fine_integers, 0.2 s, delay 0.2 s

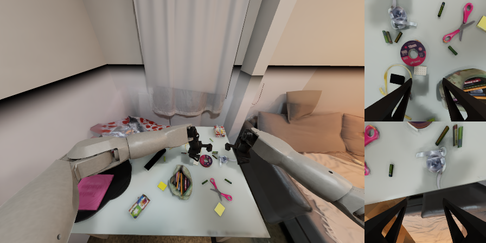R 569 -311 107, -1 1 -100, 97 -26 -1, 77. L 578 -45 116, -9 -29 -95, -95 31 0, 64. Base. Camera 154 59 733, 79 0 -61, 1 -100 0
56943,-31136,10735,-24866,-19058,7,7723,57848,-4473,11610,16870,-23319,2710,6381,0,0,0

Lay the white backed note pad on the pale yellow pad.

56921,-31138,10722,-24862,-19058,20,7624,57859,-4466,11606,16873,-23318,2710,6396,779,-155,0
